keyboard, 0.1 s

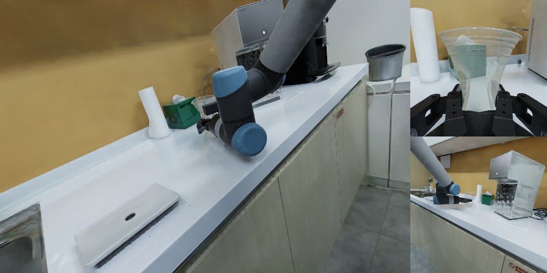R -35 180 684, -31 0 95, 95 0 31, 38. Camera 239, -9 33 94, 96 27 0

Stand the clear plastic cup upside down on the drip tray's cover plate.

> r6 x1
